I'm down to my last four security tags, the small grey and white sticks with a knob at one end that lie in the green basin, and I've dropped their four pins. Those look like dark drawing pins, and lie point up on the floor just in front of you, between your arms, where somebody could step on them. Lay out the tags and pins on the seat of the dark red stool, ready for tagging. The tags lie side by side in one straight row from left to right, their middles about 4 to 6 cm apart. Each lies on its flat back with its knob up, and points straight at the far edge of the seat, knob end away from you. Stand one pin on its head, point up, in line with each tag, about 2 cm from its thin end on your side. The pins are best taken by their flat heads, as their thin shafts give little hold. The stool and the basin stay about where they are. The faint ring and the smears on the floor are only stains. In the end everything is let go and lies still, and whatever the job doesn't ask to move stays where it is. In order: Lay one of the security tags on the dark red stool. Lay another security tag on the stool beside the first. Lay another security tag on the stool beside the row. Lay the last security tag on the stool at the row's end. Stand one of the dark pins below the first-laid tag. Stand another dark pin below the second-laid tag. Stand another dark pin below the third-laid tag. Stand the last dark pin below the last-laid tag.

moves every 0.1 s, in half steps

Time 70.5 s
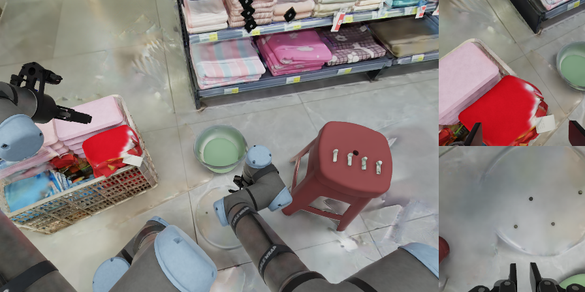C561 R531738329500600500405500531018 L396645356514588546596499472087

hold
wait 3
R499512502
R494544510
R490592517
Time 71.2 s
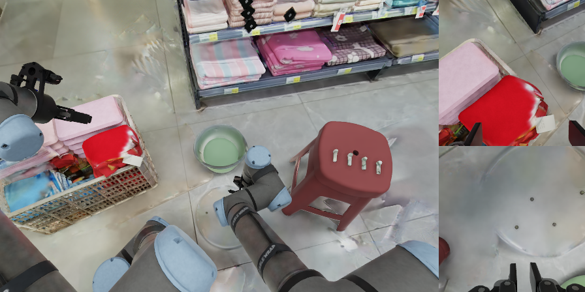C561 R531740329501600500405501531018 L396645356514588546596499472087

R488644521
R488690517
R492722508
R498734492
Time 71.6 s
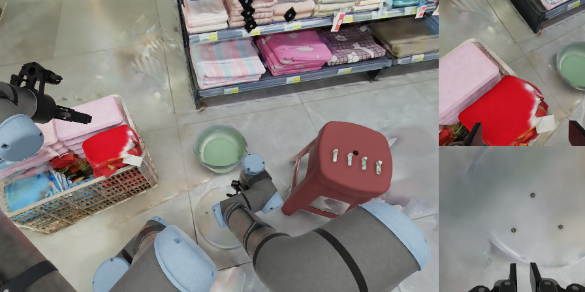C561 R530761332501600500405501531018 L396645356514588546596499472087

R503728479
R509700469
R510654471
R507600478
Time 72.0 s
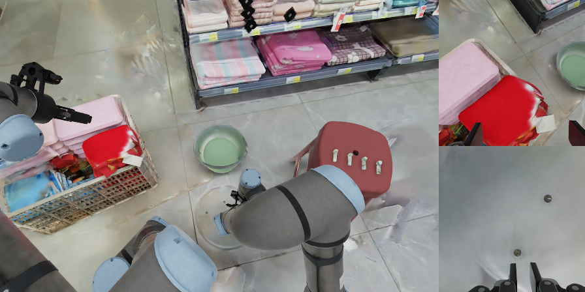C561 R531785329501600500405501531018 L396645356514588546596499472087

R505558487
R502530491
R501514496
R500506498
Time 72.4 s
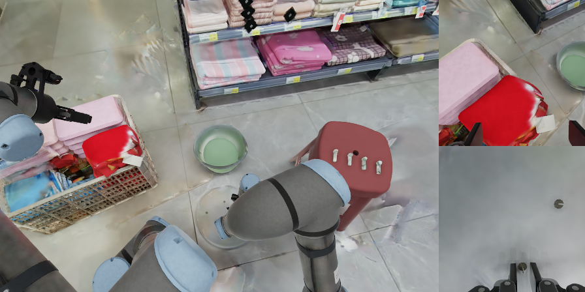C561 R531791328501600500405501531018 L396645356514588546596499472087

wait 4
R498500500
R500502500
R500504502
R500506502
R500508502
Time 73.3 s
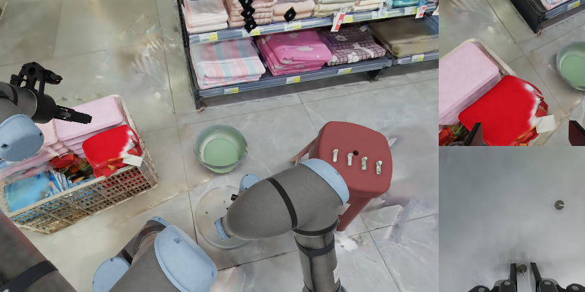C561 R531791328500600500405500531018 L396645356514588546596499472087

R500508502
R500508502
R500506502
R500506502
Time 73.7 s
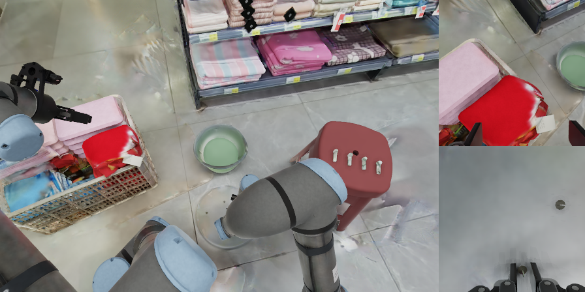C561 R531792328500600500405500531018 L396645356514588546596499472087

R500504502
R500504500
hold
hold
R500502500
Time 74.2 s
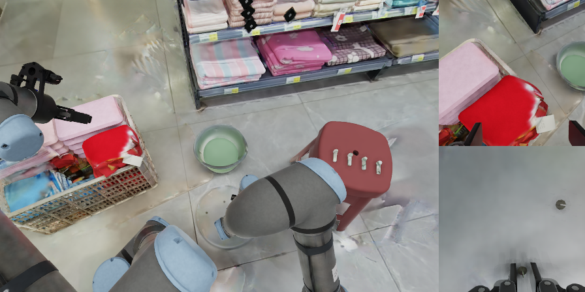C561 R531793328500600500405500531018 L396645356514588546596499472087

R500502500
hold
R500502500
hold
hold
R500502502
hold
hold
hold
hold
hold
R500502500
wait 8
R500500500
hold
hold
hold
hold
R500502500
hold
hold
hold
hold
hold
R501498498
R501494498
R501494498
R501494498
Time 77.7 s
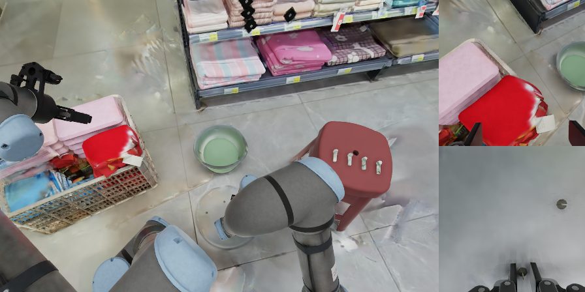C561 R531793328500600500405500531018 L396645356514588546596499472087

R500496500
R500500500
hold
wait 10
R500500500500498502482
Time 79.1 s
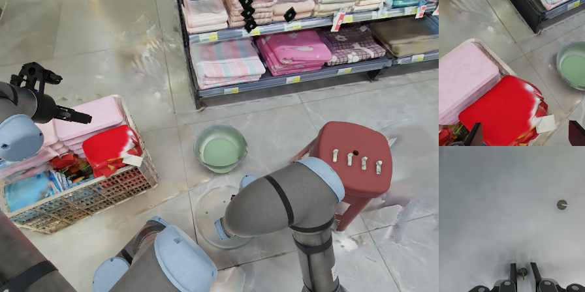C561 R531793328500600500405500531018 L396645356514588546596499472087

R500500500500498502482
R500500500500498502482
hold
R500500500500500500492
